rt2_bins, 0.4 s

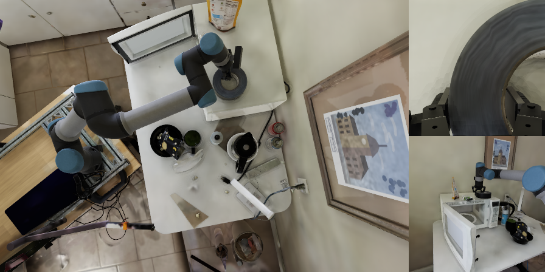R 829 232 338, 32 -12 -94, -34 -94 1, 41. Camera 629 -106 1525, 1 6 -100, 97 -22 0

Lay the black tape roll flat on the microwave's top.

0 128 128 128 128 128 128 233
